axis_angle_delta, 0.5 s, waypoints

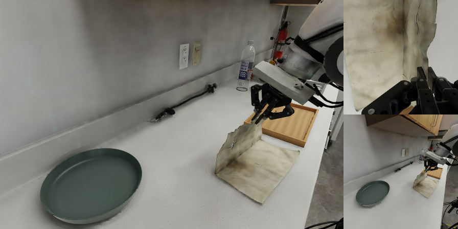R 528 -45 153, 35 -4 -94, 93 -11 35, 9. Camera 383 552 440, 55 -70 -45, -78 -63 3

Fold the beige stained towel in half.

position: -7.8 0.9 -1.9; rotation: -0.27 0.44 0.86 1.4; gripper: 0.0
